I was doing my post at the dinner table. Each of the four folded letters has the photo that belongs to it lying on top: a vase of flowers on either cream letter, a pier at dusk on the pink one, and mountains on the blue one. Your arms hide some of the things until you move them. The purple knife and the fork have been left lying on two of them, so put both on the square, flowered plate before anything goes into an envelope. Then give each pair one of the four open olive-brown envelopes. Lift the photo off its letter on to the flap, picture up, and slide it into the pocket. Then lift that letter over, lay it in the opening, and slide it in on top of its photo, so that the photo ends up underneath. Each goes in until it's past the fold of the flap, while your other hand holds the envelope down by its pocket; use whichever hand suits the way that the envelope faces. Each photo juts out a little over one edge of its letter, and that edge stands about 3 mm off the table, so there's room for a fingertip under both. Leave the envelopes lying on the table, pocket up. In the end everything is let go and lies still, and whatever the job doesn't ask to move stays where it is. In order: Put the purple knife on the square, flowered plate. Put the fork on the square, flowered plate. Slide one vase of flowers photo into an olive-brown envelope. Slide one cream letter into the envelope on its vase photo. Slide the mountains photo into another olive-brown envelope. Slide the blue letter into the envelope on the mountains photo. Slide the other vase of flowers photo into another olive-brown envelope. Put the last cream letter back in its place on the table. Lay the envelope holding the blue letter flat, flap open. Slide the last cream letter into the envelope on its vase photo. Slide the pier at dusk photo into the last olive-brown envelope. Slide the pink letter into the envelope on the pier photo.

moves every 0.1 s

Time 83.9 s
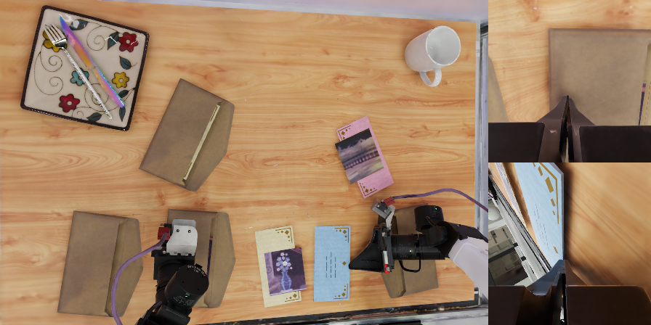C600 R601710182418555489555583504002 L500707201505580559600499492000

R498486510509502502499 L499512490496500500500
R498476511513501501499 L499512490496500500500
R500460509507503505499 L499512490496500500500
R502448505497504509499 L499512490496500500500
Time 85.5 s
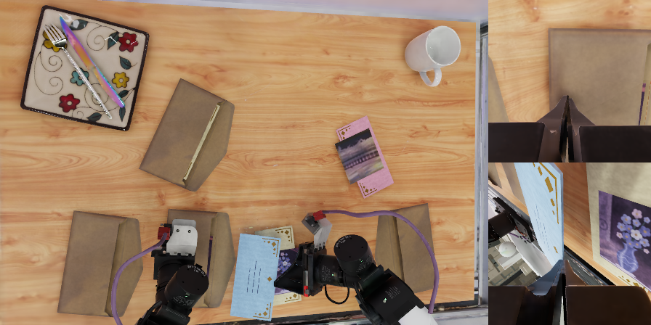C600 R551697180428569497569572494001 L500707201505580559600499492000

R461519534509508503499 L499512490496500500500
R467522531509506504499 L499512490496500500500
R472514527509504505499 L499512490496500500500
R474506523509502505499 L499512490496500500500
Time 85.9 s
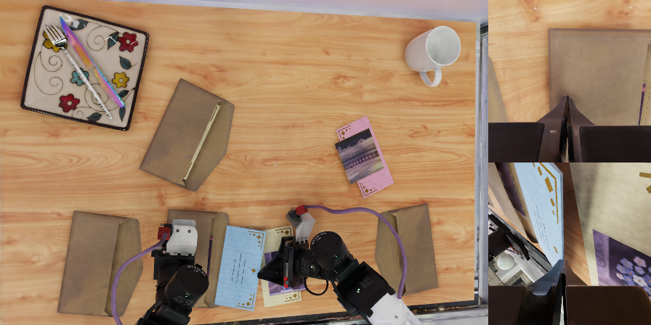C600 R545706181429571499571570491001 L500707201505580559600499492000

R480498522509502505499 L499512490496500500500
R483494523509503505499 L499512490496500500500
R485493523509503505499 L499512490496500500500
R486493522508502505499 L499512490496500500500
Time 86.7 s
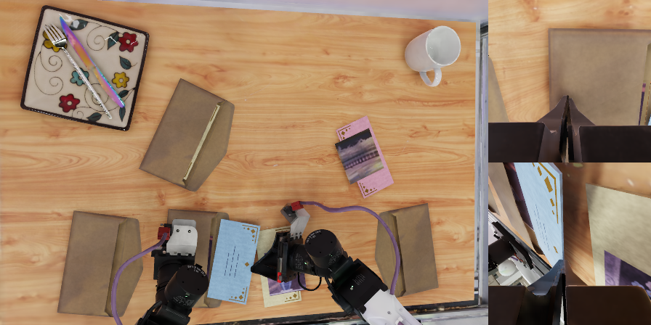C600 R541706185428569504569572493001 L500707201505580559600499492000

R494495509504500503499 L499512490496500500500
R497498504 L499512490496500500500
L499512490496500500500
L499512490496500500500
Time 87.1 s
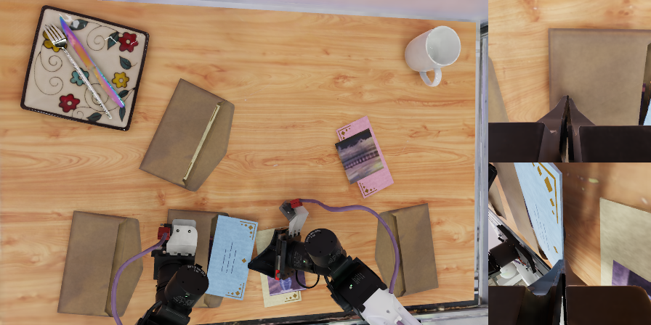C600 R540705187426567506567574496001 L500707201505580559600499492000

L499512490496500500500
L499512490496500500500
L499512490496500500500
L499512490496500500500
L499512490496500500500
L499512490496500500500
L499512490496500500500
L499512490496500500500
R501502496496493500499 L499512490496500500500
R502503494493487501499 L499512490496500500500
R499505497494488500499 L499512490496500500500
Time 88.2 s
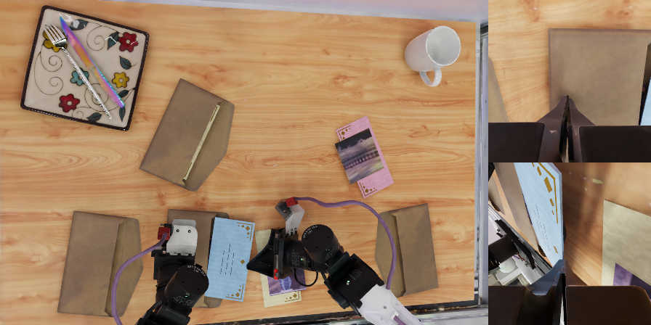C600 R539705187426567500567574497001 L500707201505580559600499492000

R499505500496493500499 L499512490496500500500
R501503498498496500499 L499512490496500500500
R501501497 L499512490496500500500
R501499498 L499512490496500500500
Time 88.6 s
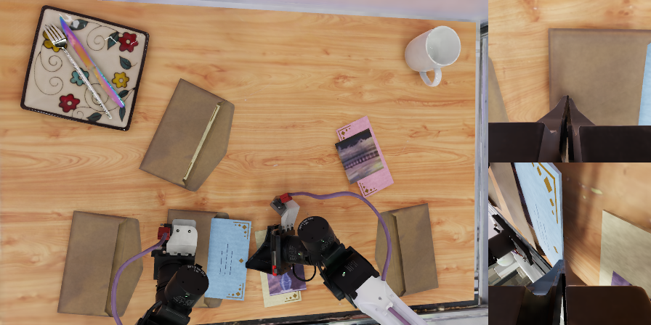C600 R539706187426567496567574498001 L500707201505580559600499492000

R501499499 L499512490496500500500
L499512490496500500500
L499512490496500500500
L499512490496500500500
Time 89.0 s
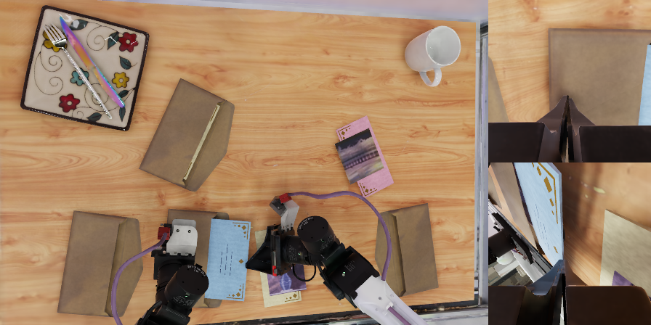C600 R539706187426567495567575499001 L500707201505580559600499492000

L499512490496500500500
L499512490496500500500
L499512490496500500500
L499512490496500500500
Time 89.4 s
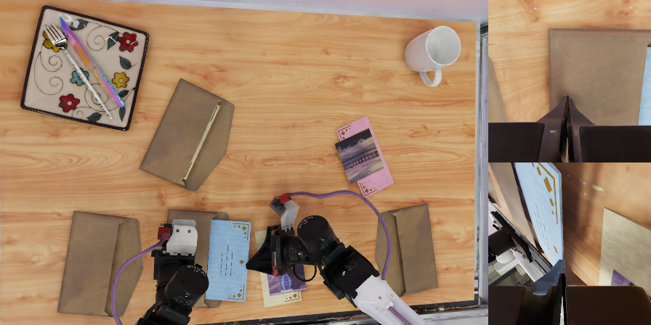C600 R539706187426567494567574499001 L500707201505580559600499492000

L499512490496500500500
L499512490496500500500
L499512490496500500500
L499512490496500500500
R493499501500502501499 L499512490496500500500
R485499502499503502499 L499512490496500500500
R472498503500503507499 L499512490496500500500
R460497505502502513499 L499512490496500500500
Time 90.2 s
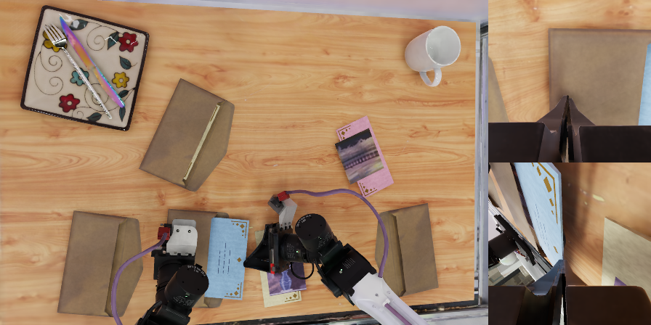C600 R536707188425565495566575496001 L500707201505580559600499492000

R453499502502501515499 L499512490496500500500
R452499501502501516499 L499512490496500500500
R457499502502501511499 L499512490496500500500
R462499502501502507499 L499512490496500500500
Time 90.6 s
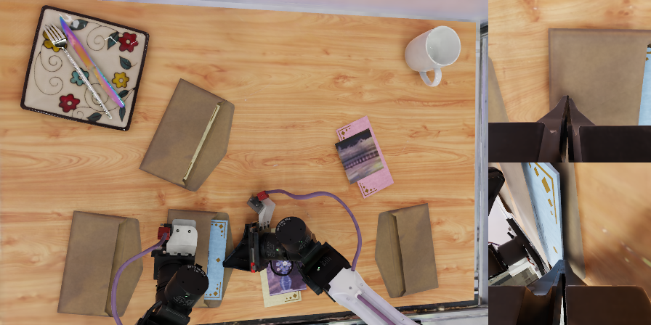C600 R525710187418557494558582497001 L500707201505580559600499492000

R472497502501501504499 L499512490496500500500
R480497501501502503499 L499512490496500500500
R489498501502502502499 L499512490496500500500
R492498501502502501499 L499512490496500500500
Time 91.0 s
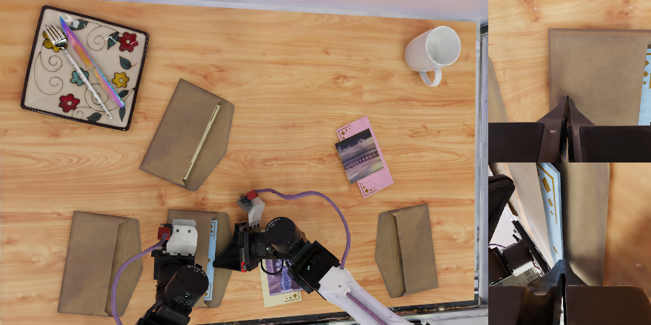C600 R521710187417556493556583497001 L500707201505580559600499492000

R493498501502502501499 L499512490496500500500
R493498501502502501499 L499512490496500500500
R493498501502502501499 L499512490496500500500
R493499501 L499512490496500500500
R494498501 L499512490496500500500
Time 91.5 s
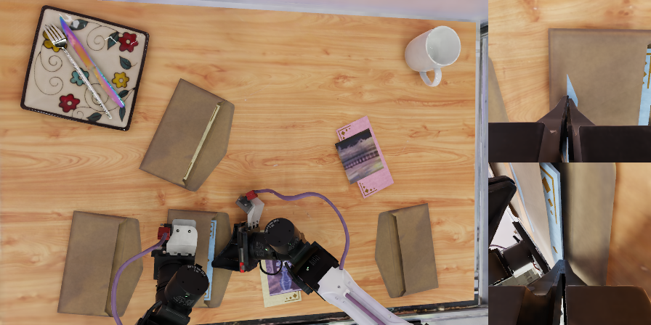C600 R520710187417556494556583497001 L500707201505580560600499492000

R496498501 L499512490496500500500
R498498502 L499512490496500500500
R499498502 L499512490496500500500
R499498501 L499512490496500500500
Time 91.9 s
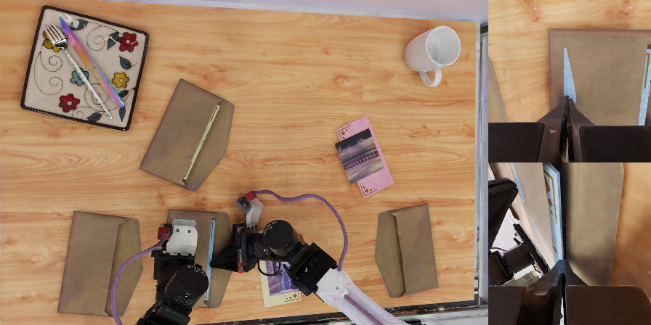C600 R519710188417556495556583497001 L500707201505580560600499492000

L499512490496500500500
L499512490496500500500
L499512490496500500500
L499512490496500500500
R500499500500500501514 L499512490496500500500
R500499500500500500509 L499512490496500500500
R501500499500500500507 L499512490496500500500
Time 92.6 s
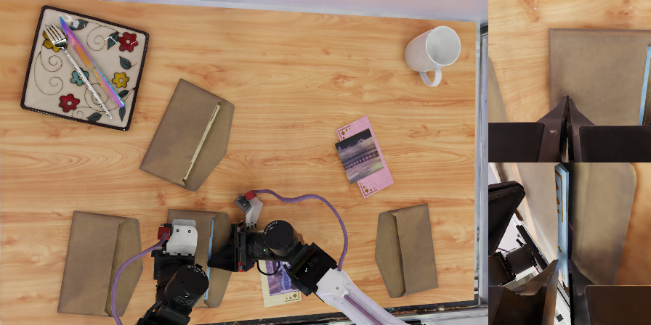C600 R518709188416554497554584498011 L500707201505580560600499492000

R503502497 L499512490496500500500
R503502497 L499512490496500500500
R503502497 L499512490496500500500
R503502497 L499512490496500500500
R503502497 L499512490496500500500
R504498497 L499512490496500500500
R506495496 L499512490496500500500
R511476495 L499512490496500500500
